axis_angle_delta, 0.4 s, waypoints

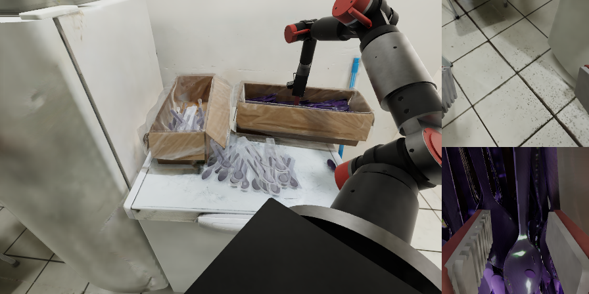R 404 -873 113, 6 -20 -98, 33 -92 21, 31. L 541 387 -181, 74 0 -68, -3 -100 -3, 70. Base. Head -48 40. Camera 82 -43 547, 53 -56 -64, -74 -68 -1

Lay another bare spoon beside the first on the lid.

right position: 0.2 -0.5 -2.0; rotation: -0.79 0.46 0.42 0.1; gripper: 1.6
left position: 0.0 0.0 0.0; rotation: -0.70 -0.47 -0.53 0.1
